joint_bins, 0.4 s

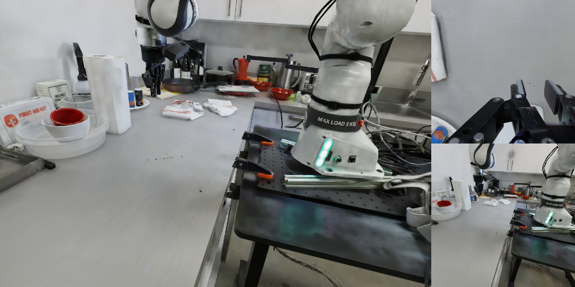R joints -5 16 -7 -130 -16 152 2, 552 -127 176, 8 -17 -98, -1 99 -17, 30. Camera 179 567 373, 17 -87 -45, -97 -23 7

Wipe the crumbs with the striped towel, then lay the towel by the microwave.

116 136 124 138 137 124 124 87
